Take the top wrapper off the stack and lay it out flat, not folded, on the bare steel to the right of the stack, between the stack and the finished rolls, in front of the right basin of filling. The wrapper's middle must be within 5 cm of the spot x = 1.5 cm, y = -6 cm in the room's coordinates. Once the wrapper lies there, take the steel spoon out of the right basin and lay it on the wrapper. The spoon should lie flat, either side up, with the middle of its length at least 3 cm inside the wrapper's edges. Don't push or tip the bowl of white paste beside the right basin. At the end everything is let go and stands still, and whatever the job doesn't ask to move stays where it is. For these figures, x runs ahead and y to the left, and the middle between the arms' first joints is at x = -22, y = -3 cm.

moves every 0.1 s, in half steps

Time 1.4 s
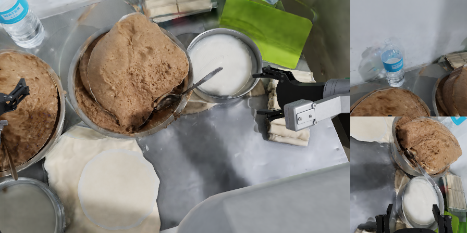C574 R538694312428566522479449583070e622653226 L412677314498559581600499503071e449667194

R435538435521444478492e526486555
R430540437521444478491e516492564
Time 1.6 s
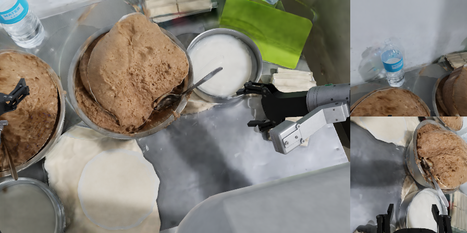C574 R532698306430570514459445573066e624653232 L412677314498559581600499503071e449667194

R423542438521444478488
R418542445521444478492
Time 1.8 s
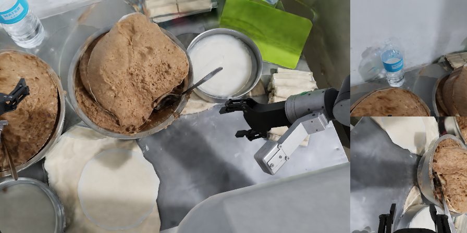C574 R524703299435576505441445558059e623654238 L412677314498559581600499503071e449667194

R412544449520444480489
R408542456522446481492e446530586
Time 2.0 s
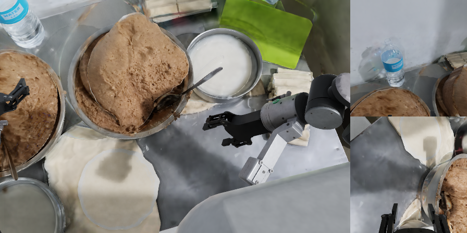C574 R516709294441580499426446541052e618657246 L412677314498559581600499503071e449667194

R408544456522446481488e436528589
R411544458521444478492
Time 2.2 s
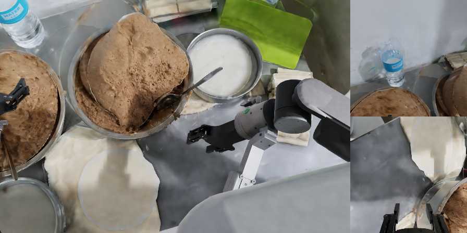C574 R508714289448585494416450521045e611660254 L412677314498559581600499503071e449667194

R411544459520446480489
R408540461520448482492
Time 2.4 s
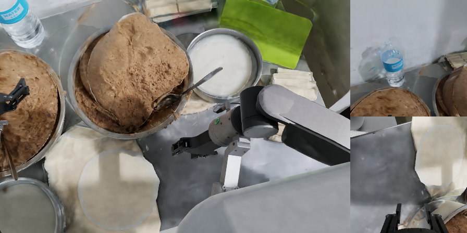C574 R499719285456590492410456501038e602663260 L412677314498559581600499503071e449667194

R424534464516456485491e417502571
R434528471513462488495e431490570
